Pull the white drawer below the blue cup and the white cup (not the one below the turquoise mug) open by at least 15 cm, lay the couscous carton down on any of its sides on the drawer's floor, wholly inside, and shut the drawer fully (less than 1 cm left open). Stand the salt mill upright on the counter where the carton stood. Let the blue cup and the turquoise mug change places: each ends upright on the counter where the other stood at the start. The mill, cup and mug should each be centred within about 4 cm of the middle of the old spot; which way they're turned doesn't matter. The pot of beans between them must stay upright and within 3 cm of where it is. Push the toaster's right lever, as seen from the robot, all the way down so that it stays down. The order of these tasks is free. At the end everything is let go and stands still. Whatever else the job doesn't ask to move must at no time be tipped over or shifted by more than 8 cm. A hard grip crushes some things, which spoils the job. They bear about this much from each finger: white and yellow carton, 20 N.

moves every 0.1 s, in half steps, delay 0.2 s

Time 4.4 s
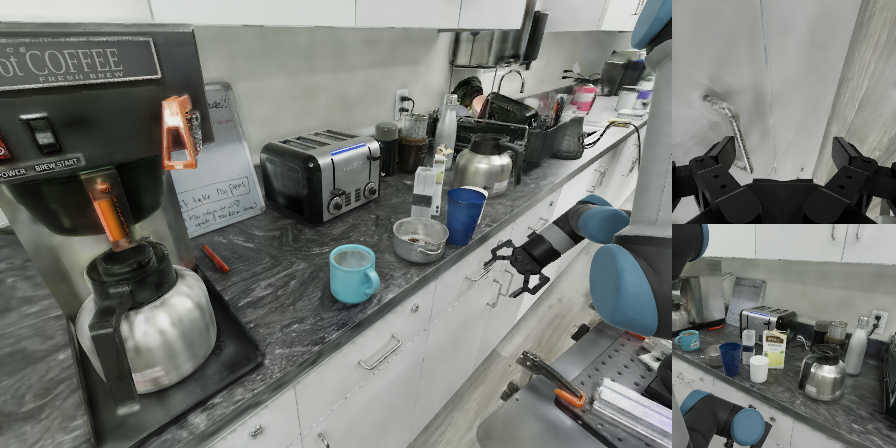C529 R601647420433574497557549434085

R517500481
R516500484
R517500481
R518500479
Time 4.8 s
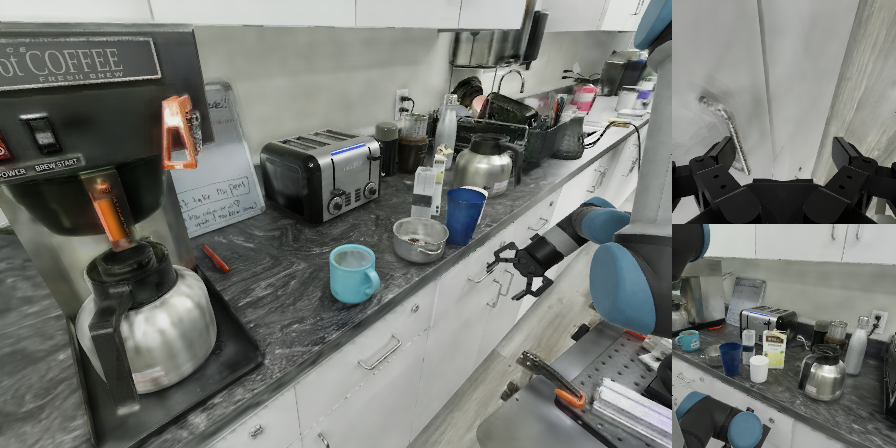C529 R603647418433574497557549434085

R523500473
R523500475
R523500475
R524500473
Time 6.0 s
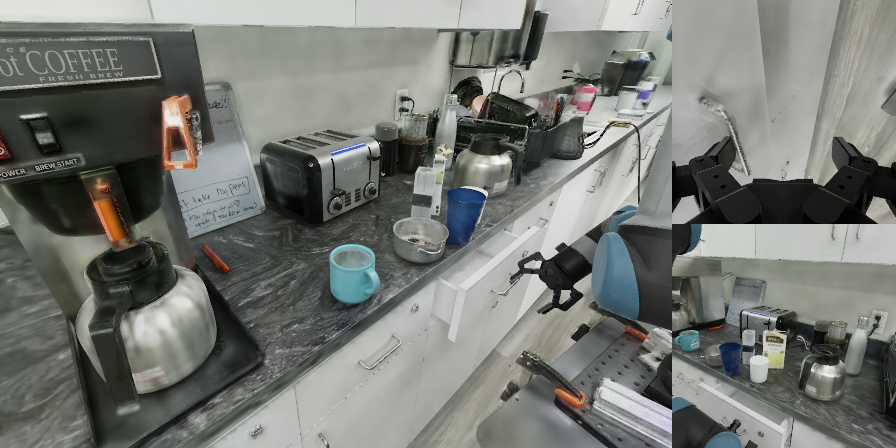C529 R614647406433574497557549434085

R509470490
R511472496497500497500
R511470502494500496500
R513470508494500494500
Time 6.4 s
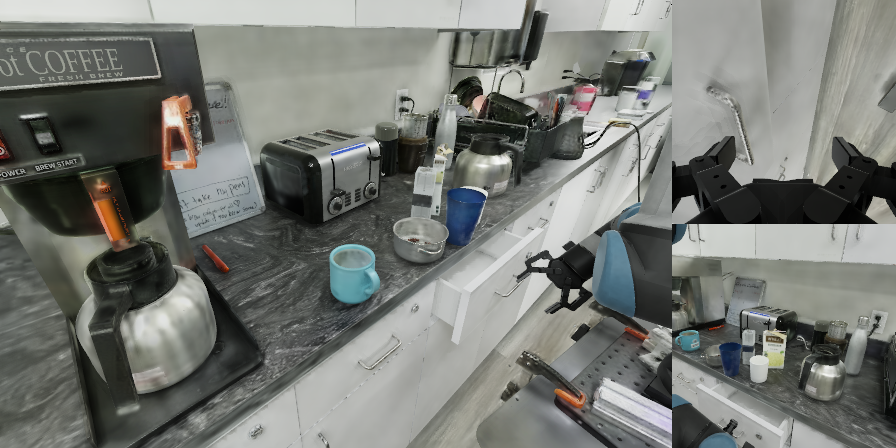C529 R616643403433574496557549434085

R513468508494500494500
R513470508494500494500
R509480508496500495500
R509480508496500495500
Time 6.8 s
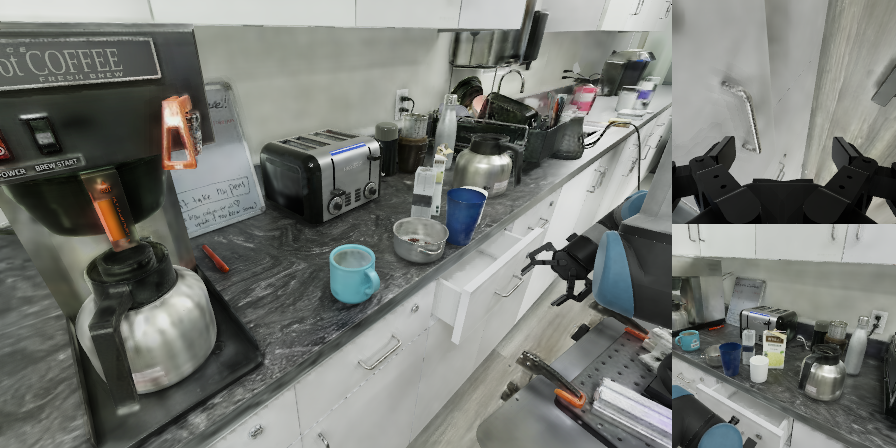C529 R618637404435576493558543431085

R511478509496500493500
R515468512493498492500
R515470512493498492500
R513470513494498494500
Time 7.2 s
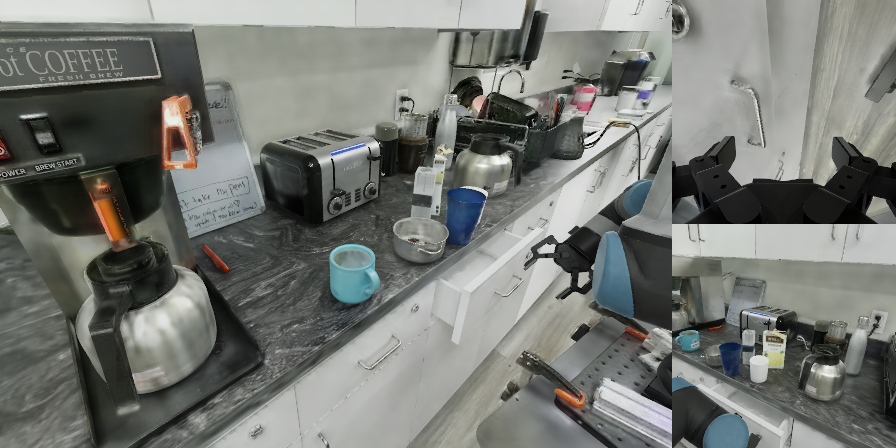C529 R620633406438578491560539430085

R513470513494500494500
R513468514494500494500
R510478509496500495500
R506480513496500493500
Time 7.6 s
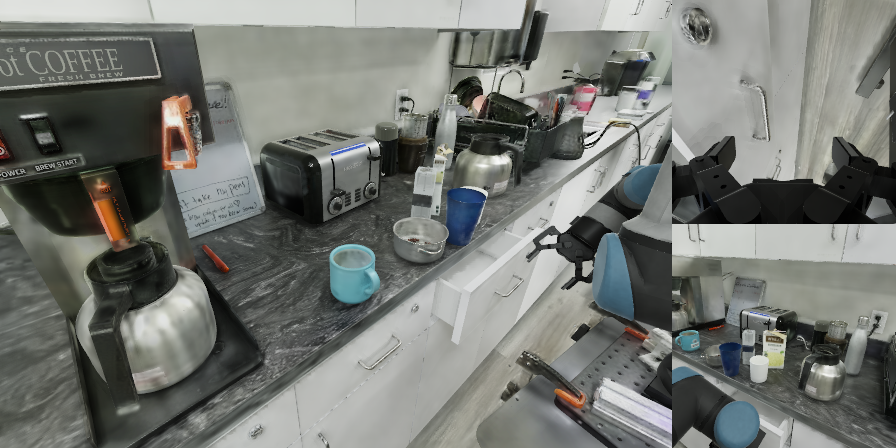C529 R622628407441579487561534428085

R503480516493500492500
R503472522490500491500
R501472521490498491500
R501472521490498491500
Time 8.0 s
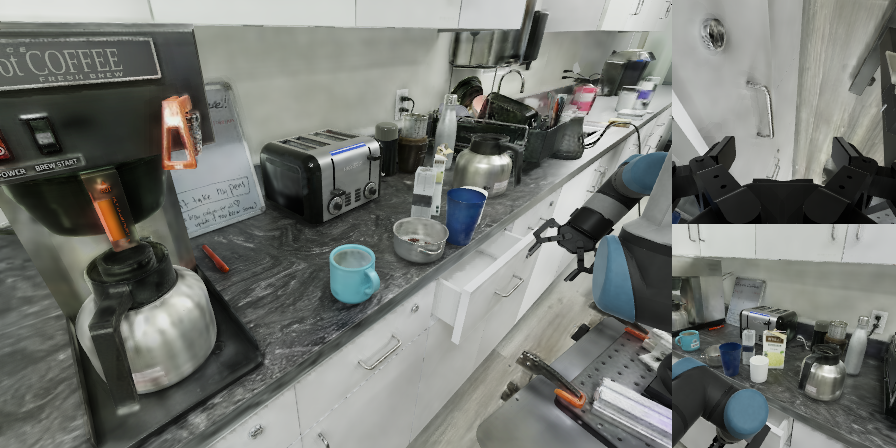C529 R623624410444581483562528427085

R503474520490500491500
R501474521490500491500
R498474524490500491500
R496474525490498491500
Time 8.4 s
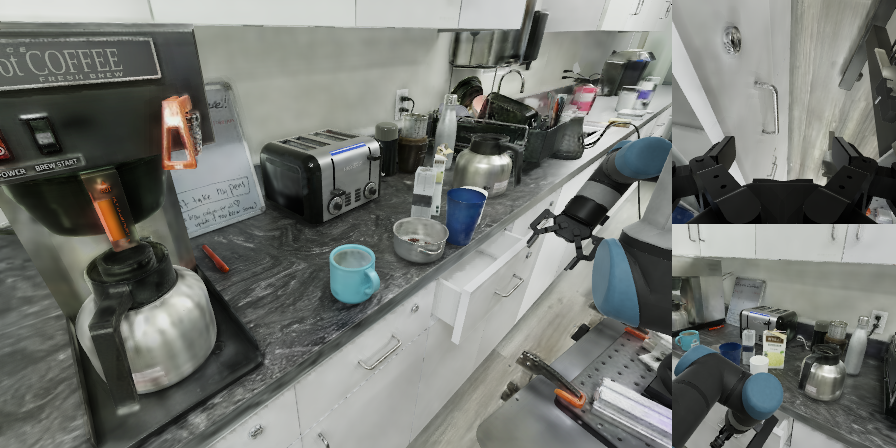C529 R623620413448583478564520425085

R498482518494500494500
R499492509
hold
hold
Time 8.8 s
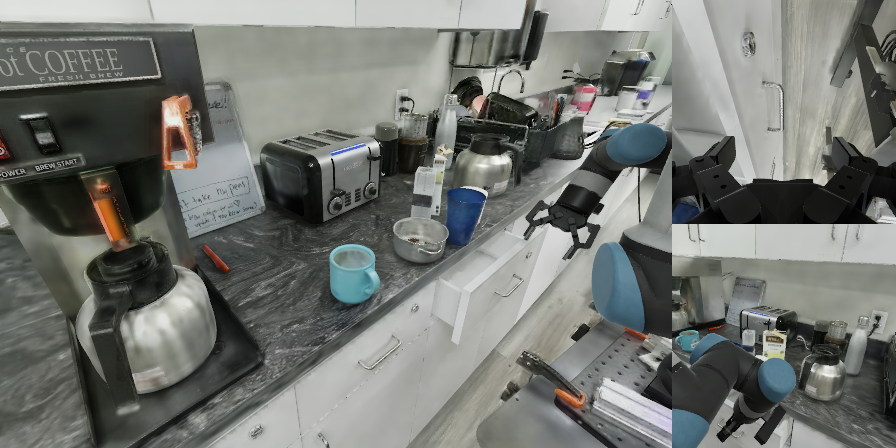C529 R622617416452584474564514425085

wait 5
R492502509
R485506518
R481508524
R484518520
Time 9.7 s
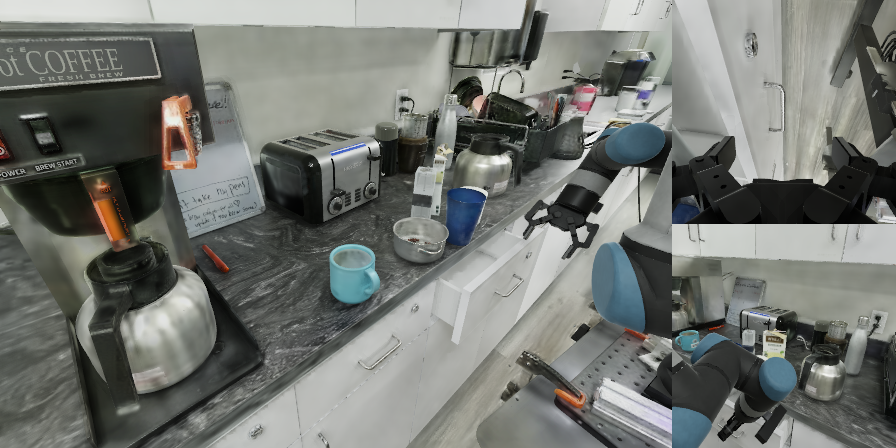C529 R621617418452584474565514425085

R486524515
R491524510
R494524506
R498528505
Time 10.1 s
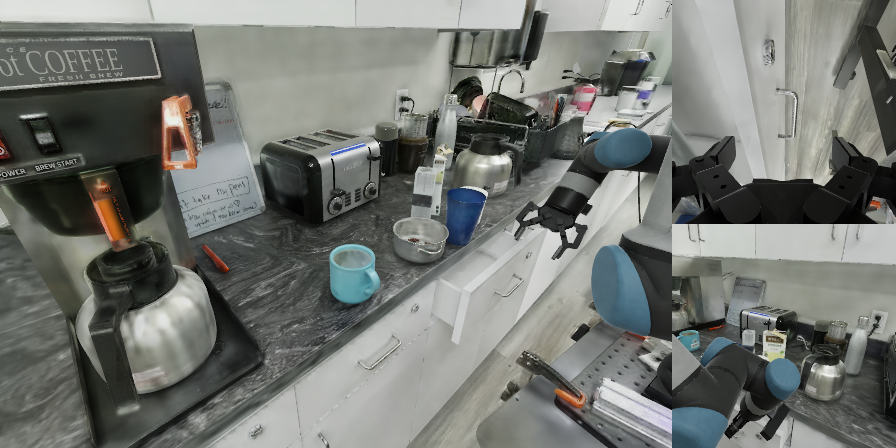C529 R619620420452584474565514425085

R497526503
R501514496
R505504490
R512502481
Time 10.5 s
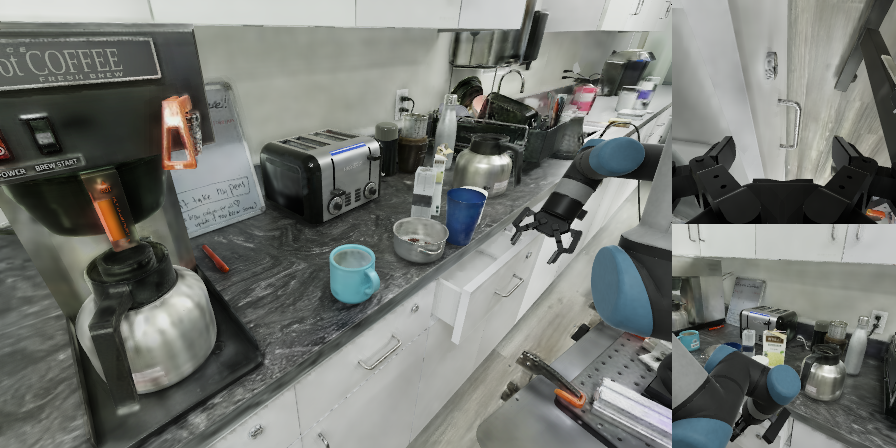C529 R618624421452584474565514425085

R516500478
R521500474
R523500473
R524500471
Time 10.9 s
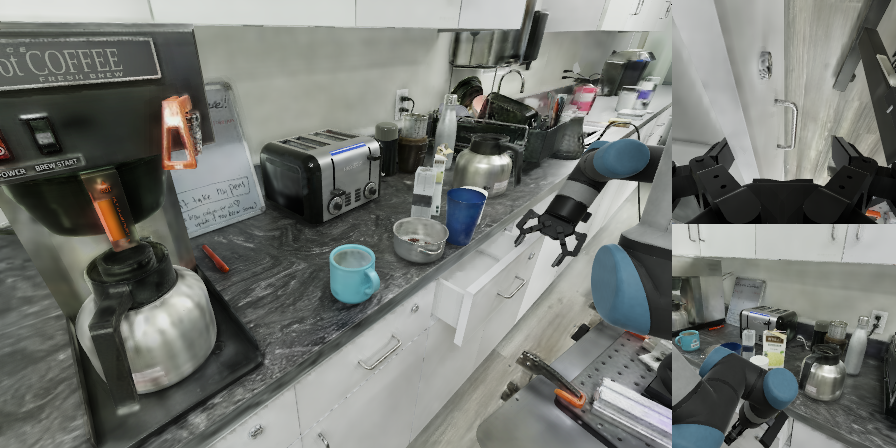C529 R621625418452584474565514425085

R522500471
R522500471
R517500477
R519500475
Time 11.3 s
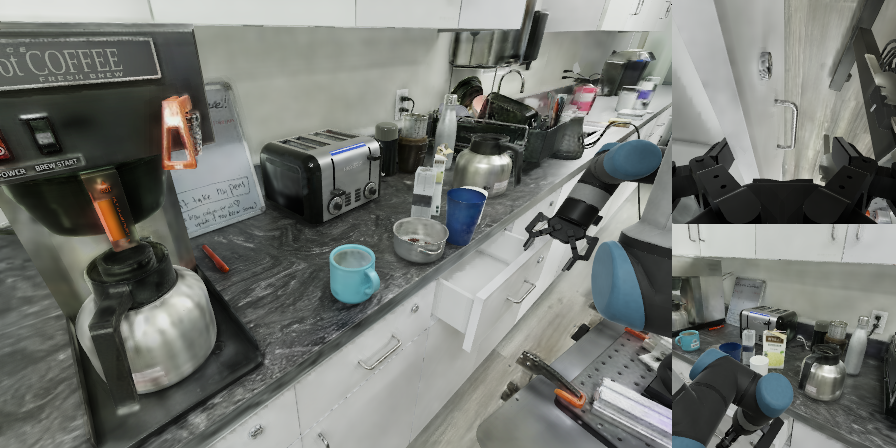C529 R625625414452584474565514425085

R519500475
R523500469
R524500471
R523500469
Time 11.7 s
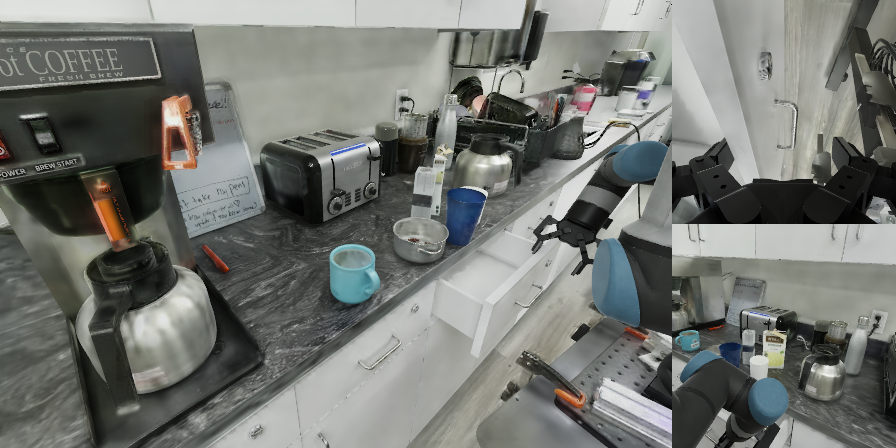C529 R628625410452584474565514425085

R522500471
R522498471
R514498480
R516500478
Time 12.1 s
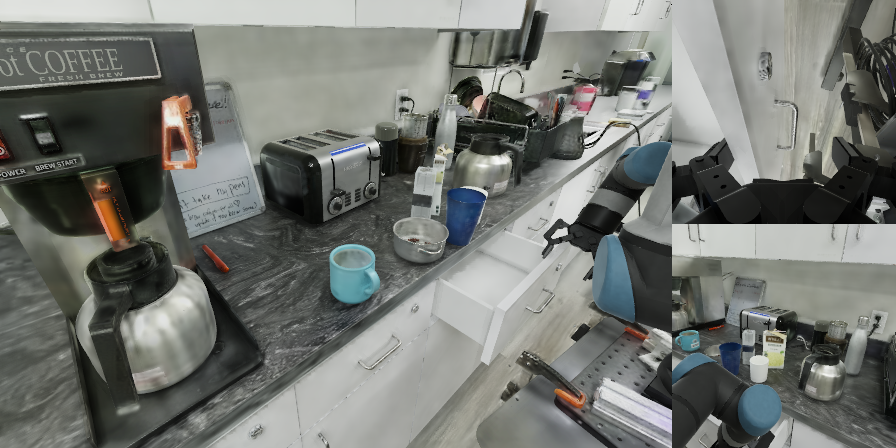C529 R632625406452584474565514425085

R517500477
R522500471
R520500472
R516500478
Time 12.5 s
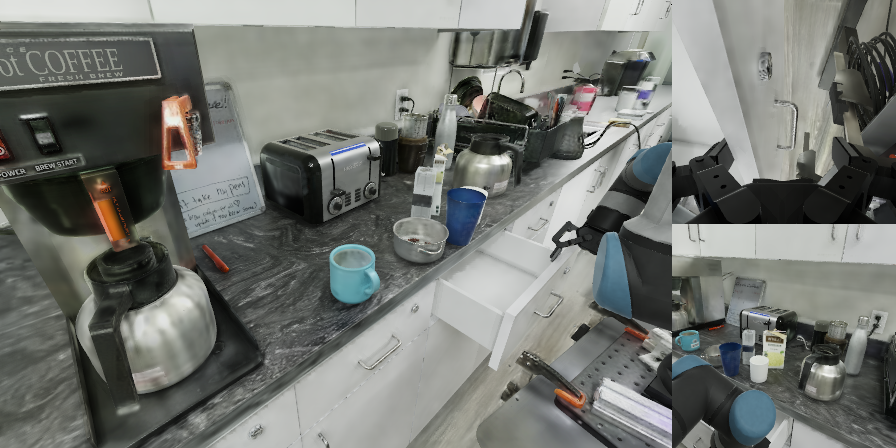C529 R635625402452584474565514425085

R514500478
R514500480
R509500484
R505488490
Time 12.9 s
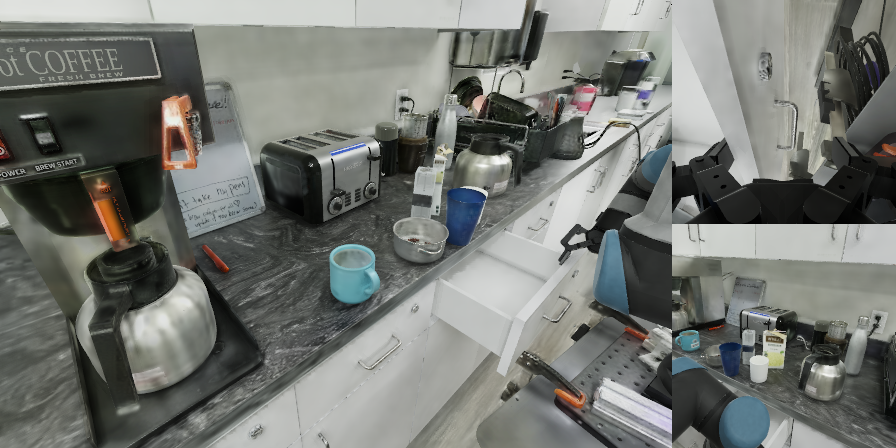C529 R638625399452584474565514425085

R501476496
R501466496
R501466497
R503464497
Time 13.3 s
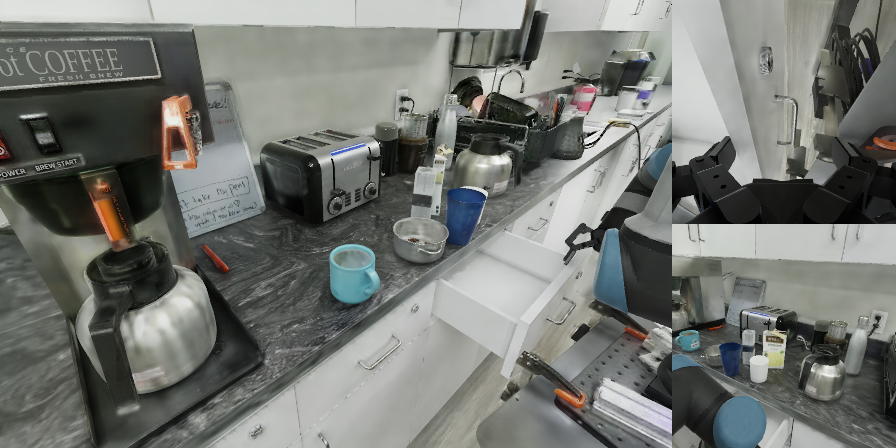C529 R638622398452584474565514425085

R504464499
R504476499
R503490501
hold
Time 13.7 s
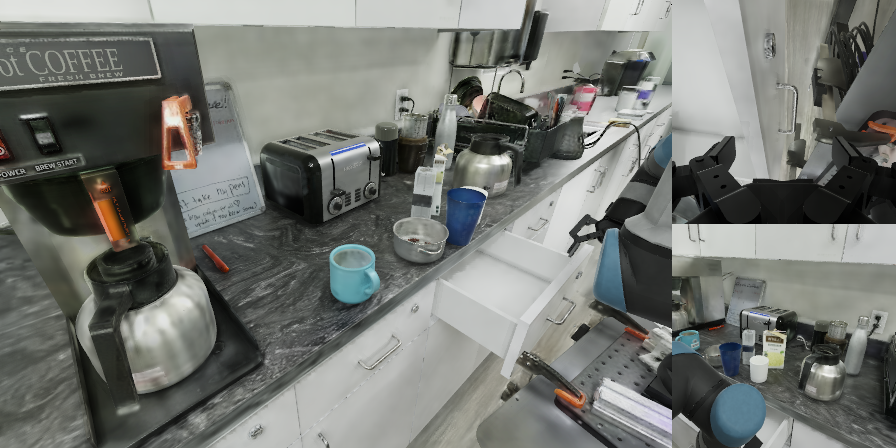C529 R639616397452584474565514425085

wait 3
R499496504501498497500
R492486520504492488500
R481470543507486477500
R463452565513480464500
R442432583520478459500
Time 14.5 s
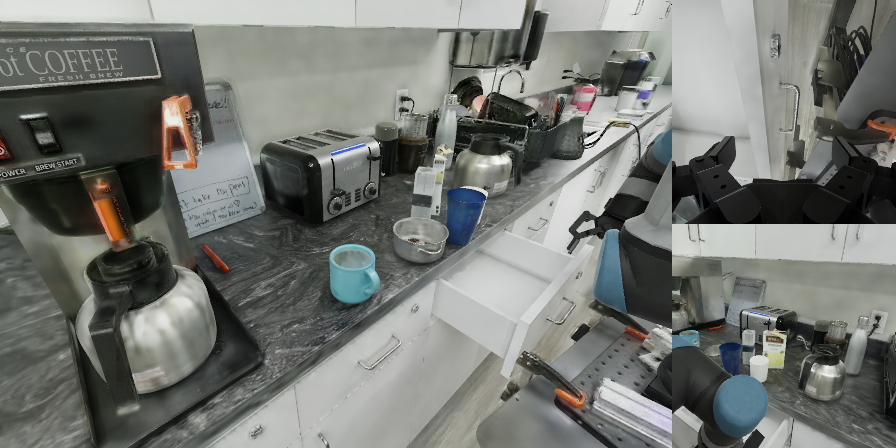C529 R637614400458587474568511428085

R416410594529476456500
R387388596536476458500
R363372587545478464500
R346362568548480473500
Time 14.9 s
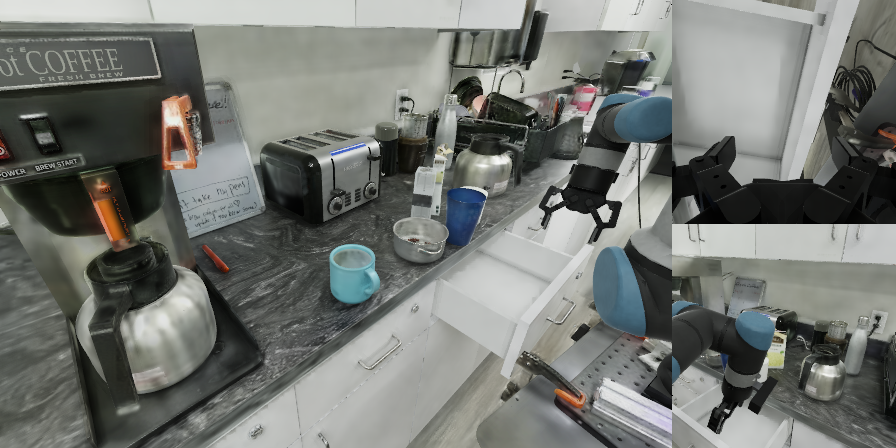C529 R624599416486598484579502439085

R342362546547484482500
R354370525541486490500
R382396509532490495500
R424430501523494499500
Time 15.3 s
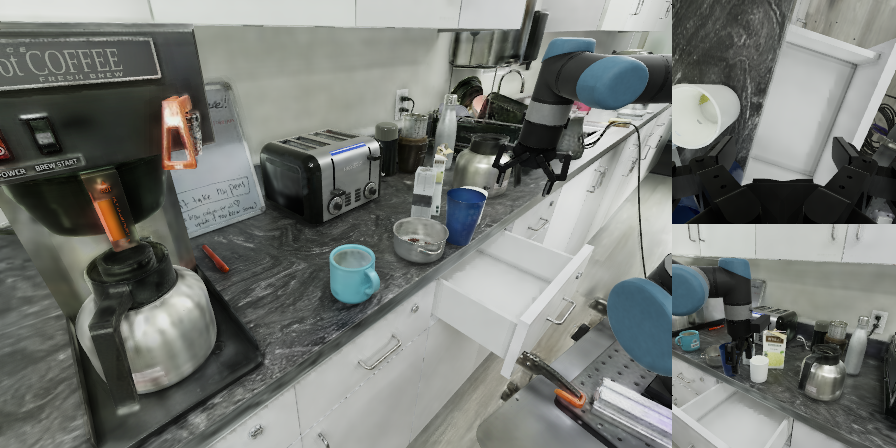C529 R597575426500599512586506449085

R463468498511498501500
R489490499
hold
hold
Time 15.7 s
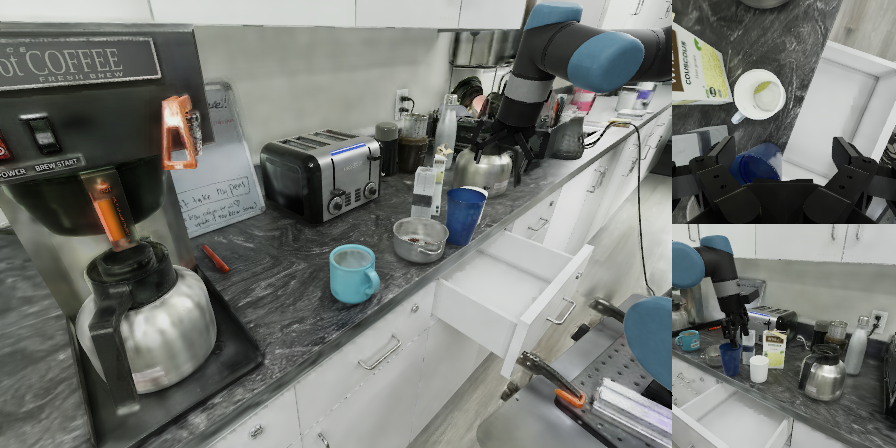C529 R587567426500598521587510453085

hold
R488494515504496494500
R459484552516488484500
R414472595528478471500
R375466615538474468500
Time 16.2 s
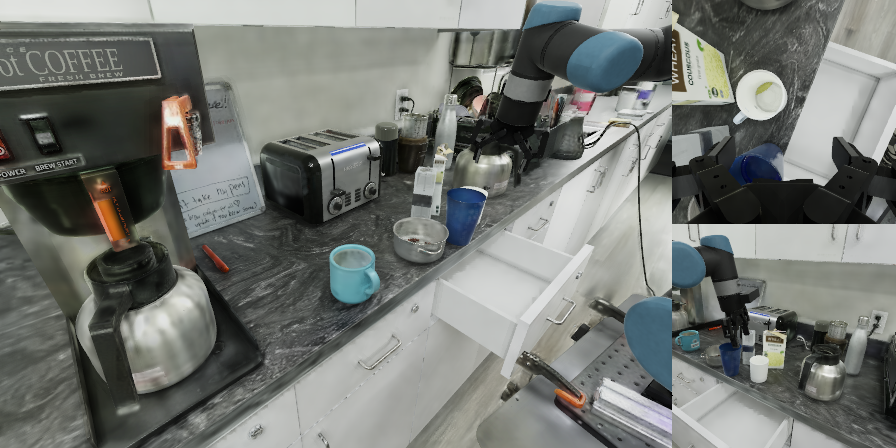C529 R586566428501597523588510454085

R359470601538474470500
R389480566529482479500
R442494528513492489500
R486500507
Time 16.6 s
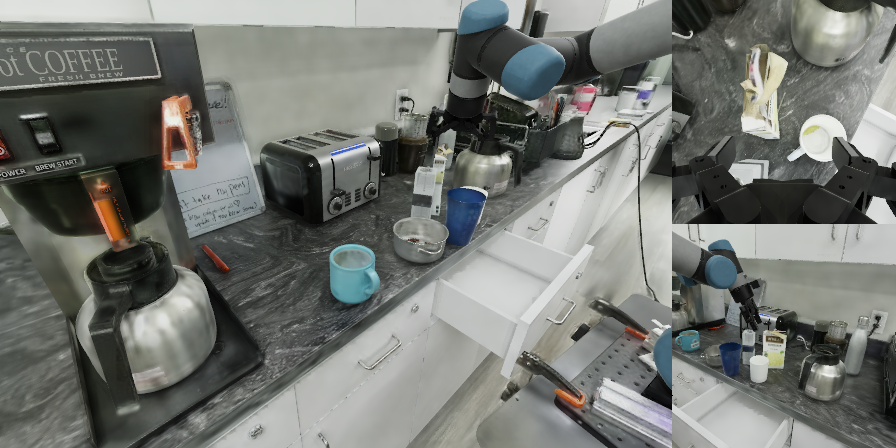C529 R566560445513589544595501469085

R500504500
hold
hold
hold
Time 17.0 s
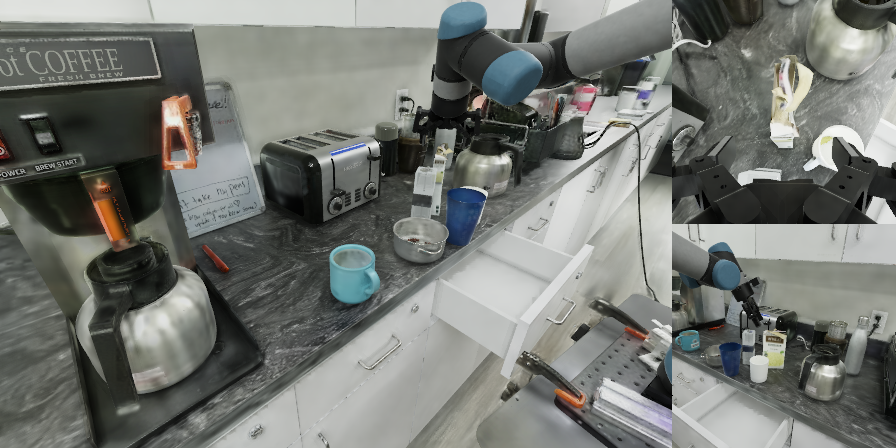C529 R561560448515587548596500471085

hold
R502514506500500500467
R504524511500500500467
R505532515500500500467
R505524509500500500482
R505524509
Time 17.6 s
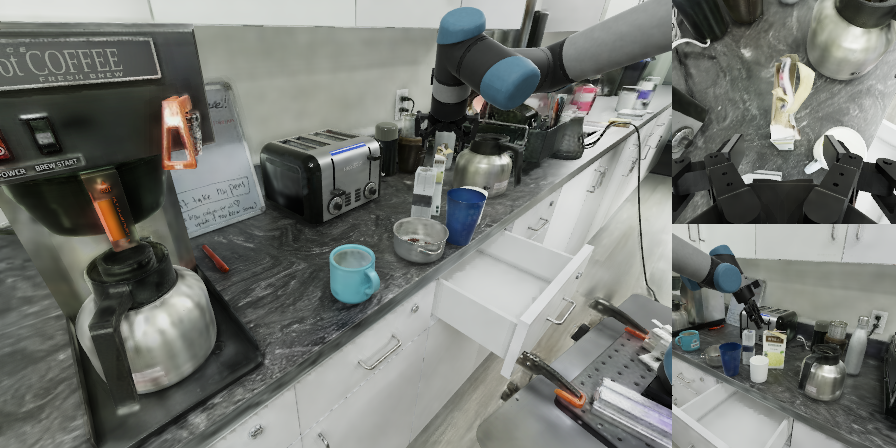C529 R562562449515586548596500471055

R506526511
R507534514
R506526511
R506526511
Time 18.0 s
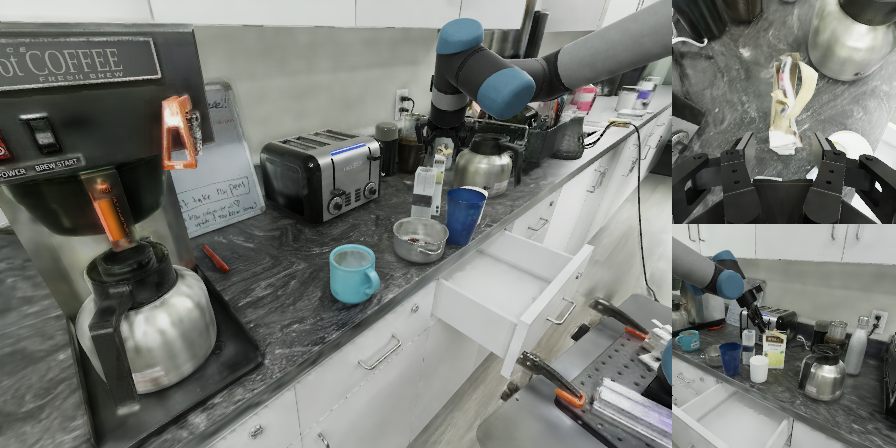C529 R562566451515586548596500471052

R506524511
R506528513
R506526511
R504520507
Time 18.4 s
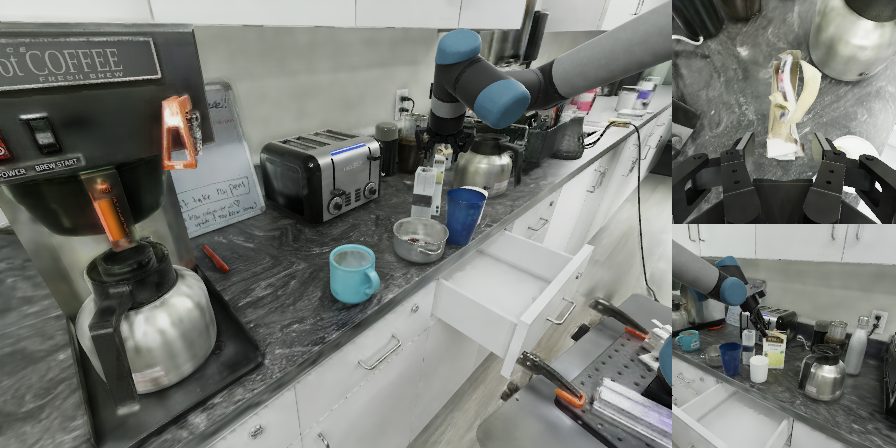C529 R563570454515586548596500471052

R504518505
R504518505
R504520507
R504520507
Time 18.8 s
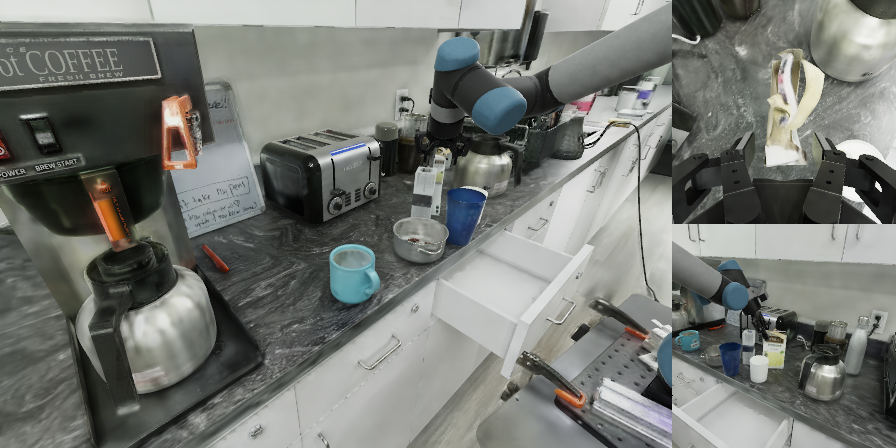C529 R563573455515586548596500471052

R506518504
R506518504
R506514504
R503512503498500501476
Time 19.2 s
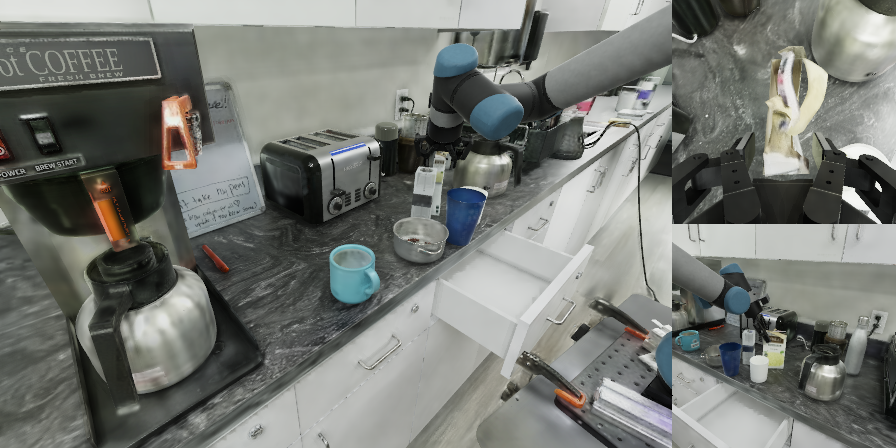C529 R564575456515586548596500471052

R502508499498500501476
R501504497498500501476
R502504499499500498491
hold
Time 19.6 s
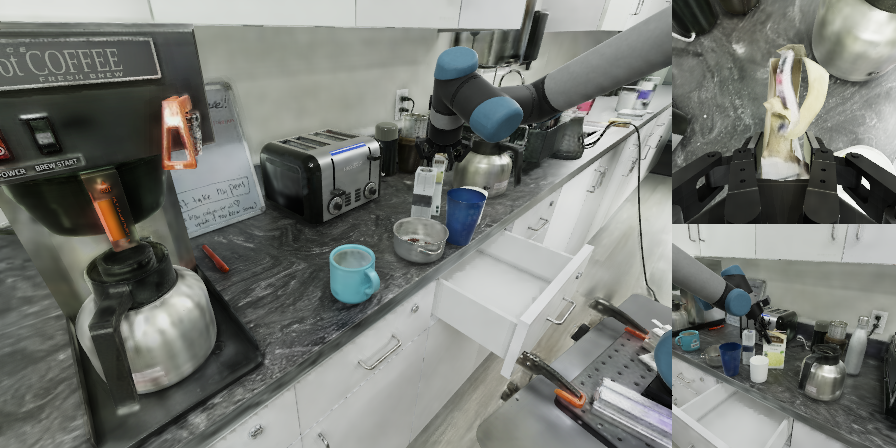C529 R564577457514587548596500471028

hold
hold
hold
hold
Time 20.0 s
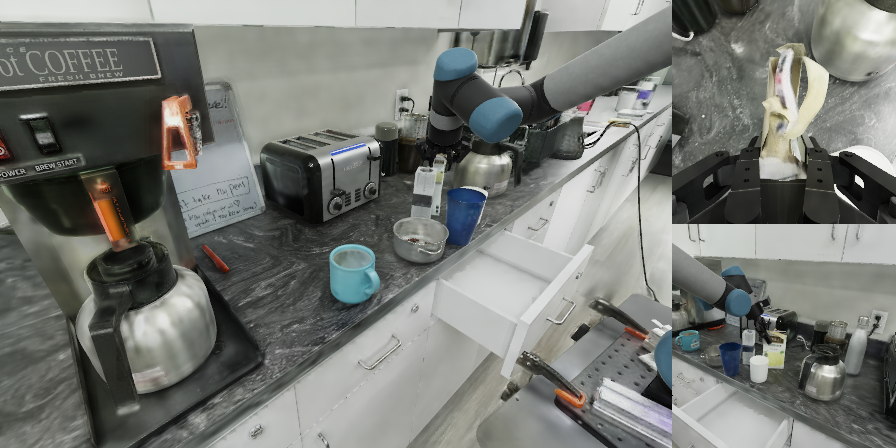C529 R564577457515587548596500471028

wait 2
R499488498
R499476498
R500464500
R501474502
R499484503
R499492503
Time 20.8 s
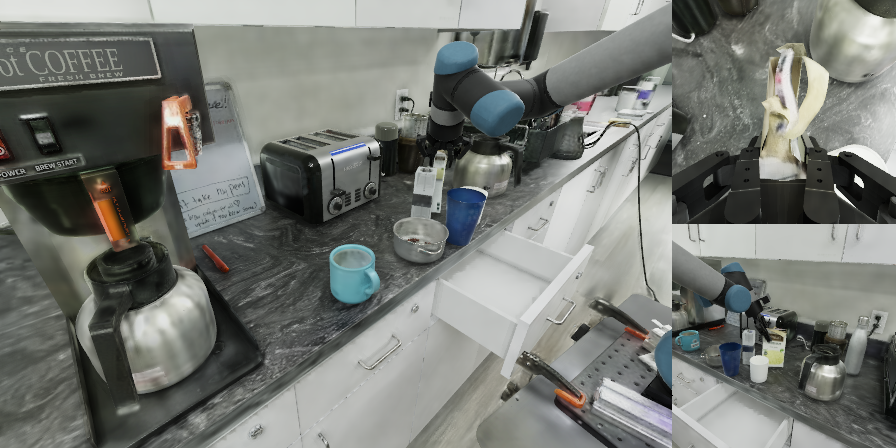C529 R564573456515587547596499471028

R499492503
R499494503
R498494501
R498496501
hold
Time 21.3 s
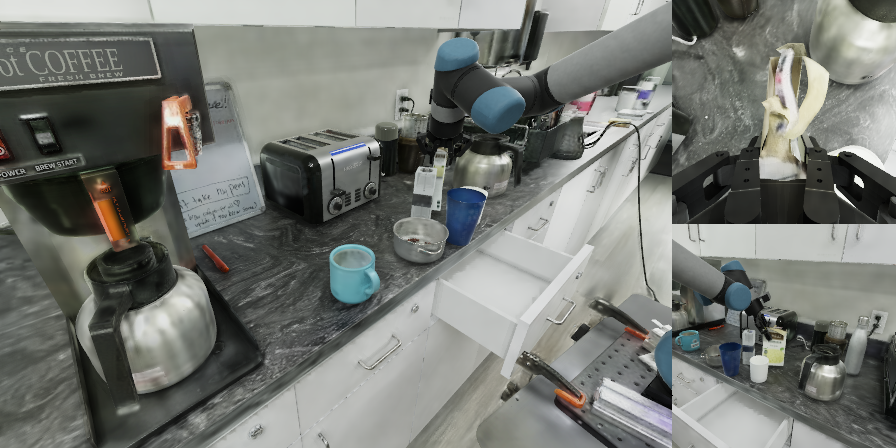C529 R564573457515587547596499471028

hold
hold
R502480499
R507434496
R516376486
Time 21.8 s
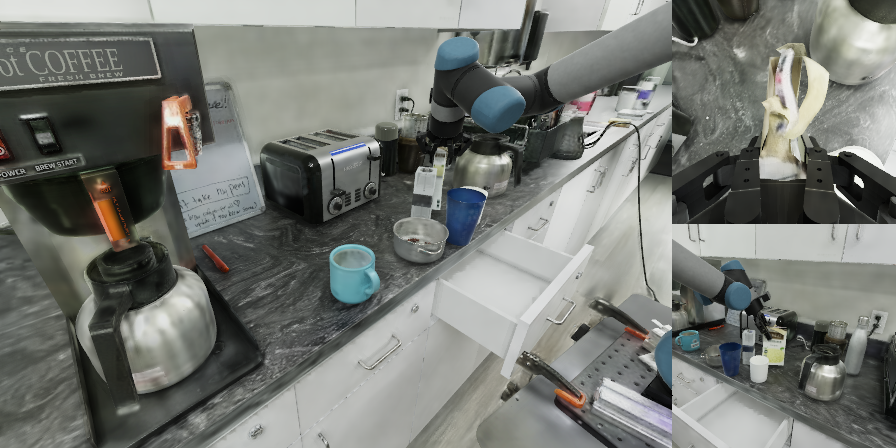C529 R564572457515587548596499471028

R523338475
R527340467
R522384471
R514444485
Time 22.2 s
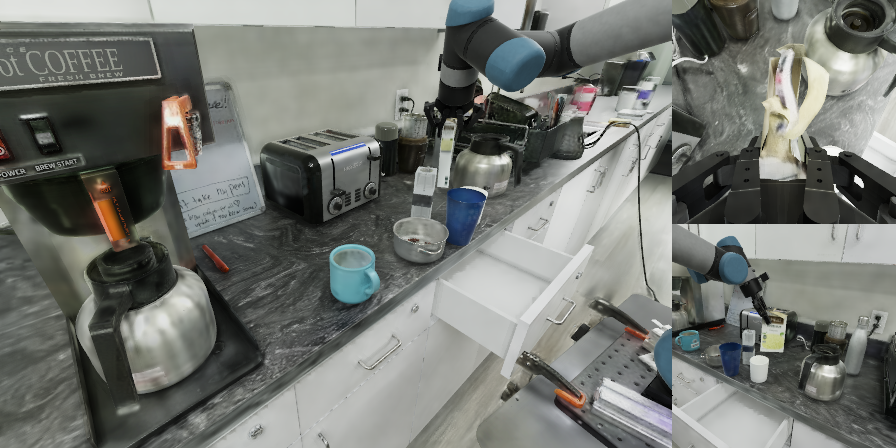C529 R567547453515587548596499471028

R505486496
hold
hold
hold
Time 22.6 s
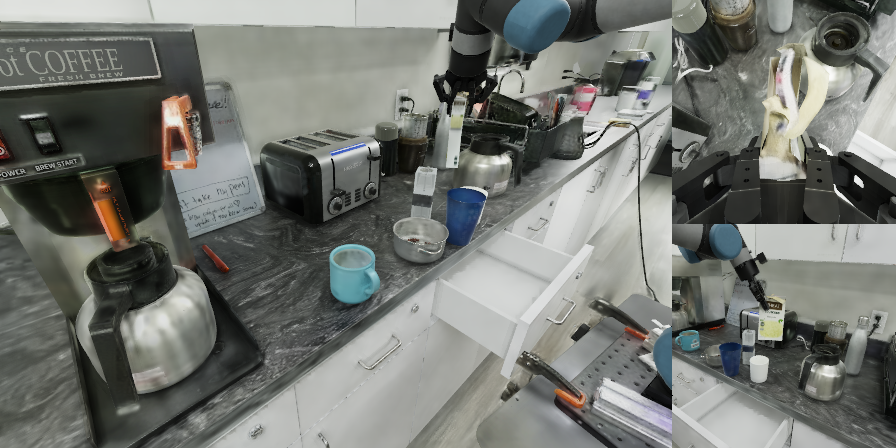C529 R569540451515587548596500471028

hold
R521508493494502502500
R571522472482506504500
R634542435467512509500
R674560391455516516500
R678572354450520526500
R650574334452524531500
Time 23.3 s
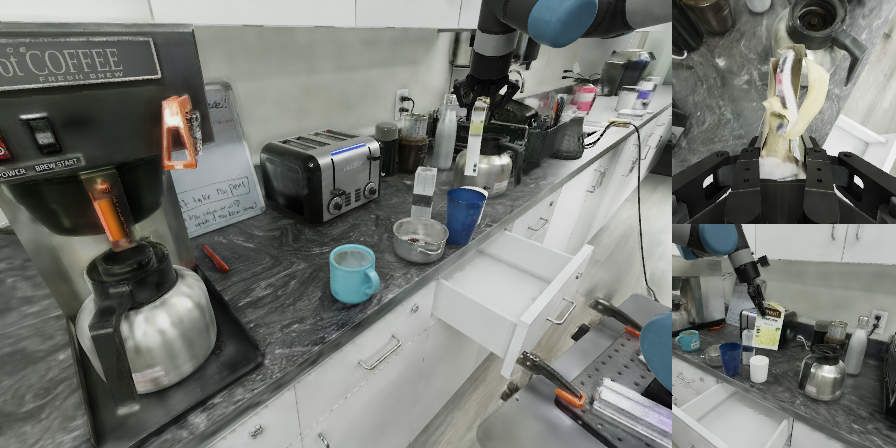C529 R588546441513594532594499465028

R608570336459526535500
R567556363469522534500
R534538408481516525500
R514518459491508511500
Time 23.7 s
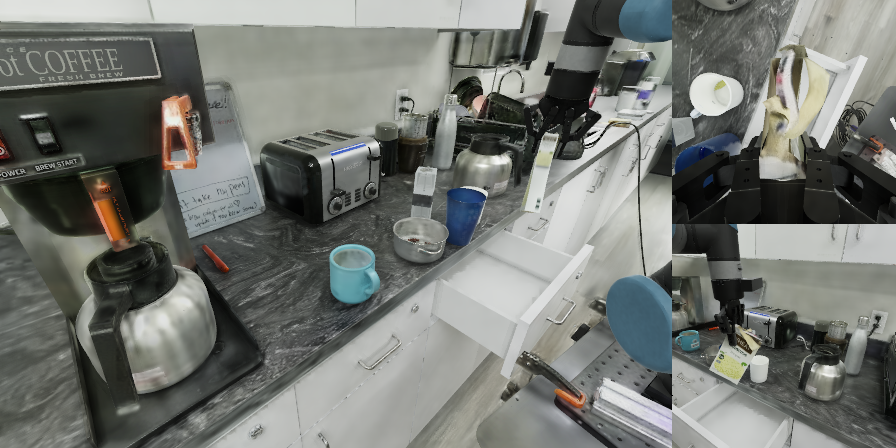C529 R610558413495600505587507451028

R502508489
R499504498
hold
hold
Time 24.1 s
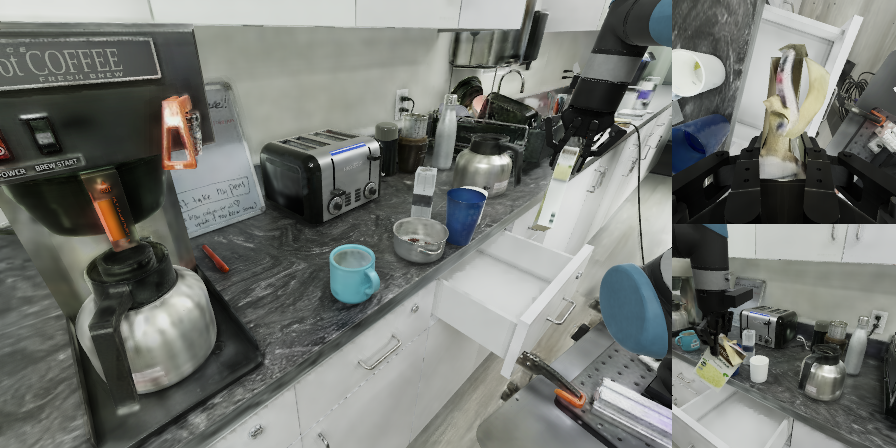C529 R612560408490600502585509448028

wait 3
R498516505497500503500
R493554515486504509500
R486610526470510519500
R478662529457516528500
R470696519448520535500
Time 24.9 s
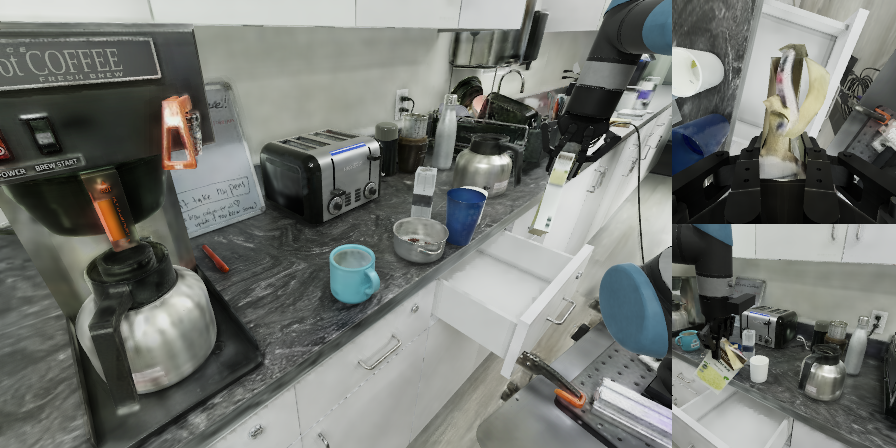C529 R611569410486599494583509445028

R466706499447524535500
R463698479446526533500
R463672466451526530500
R466634463460522524500
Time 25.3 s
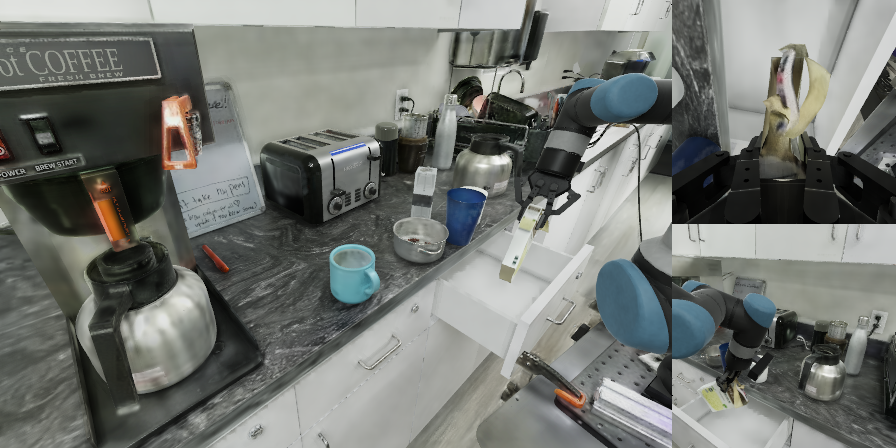C529 R605604411463587467573506432028

R478584472474514515500
R491538486488506508500
R499510496
hold
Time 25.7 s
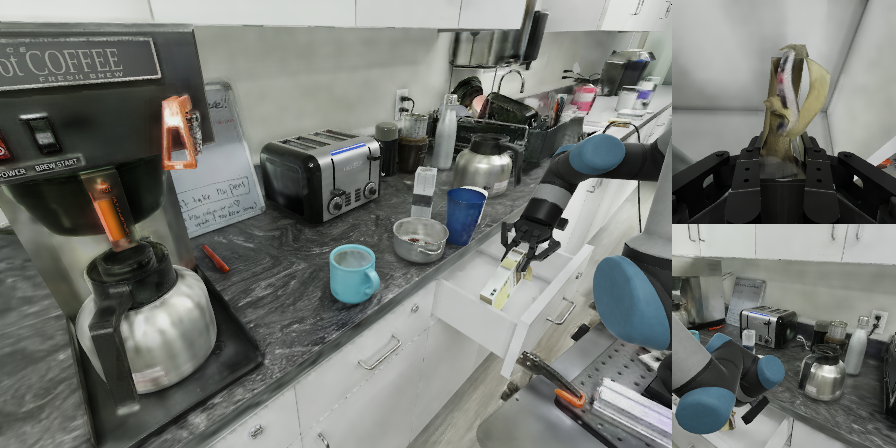C529 R600622406450575456566500425028

hold
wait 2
R501512502
R501524502
R503532503
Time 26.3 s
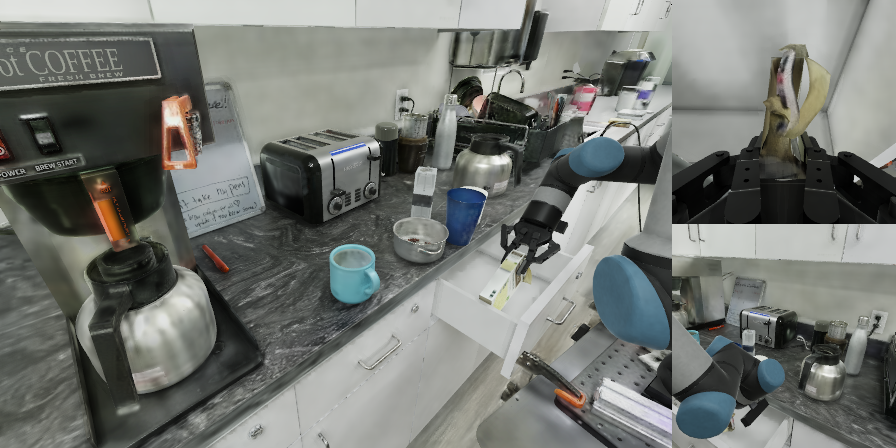C529 R600622406449574456566500425028

R508530504
R511528509
R514528510
R515528512
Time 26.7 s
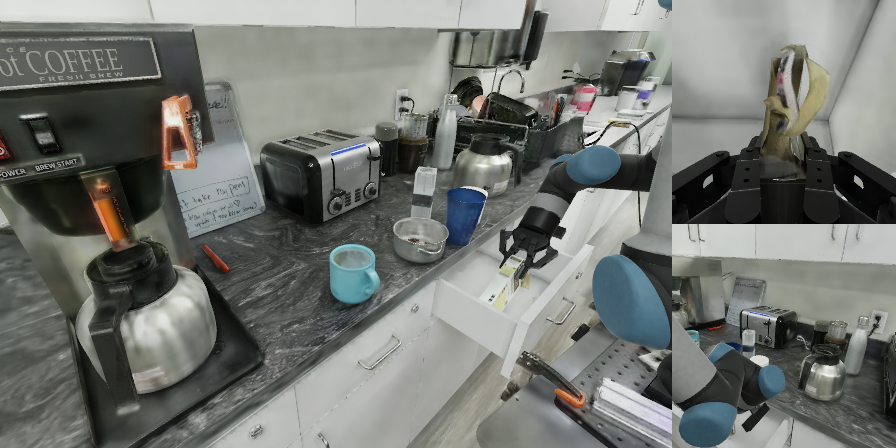C529 R601628407449574456565500424028

R515528512
R513524513
R512522511
R510520509
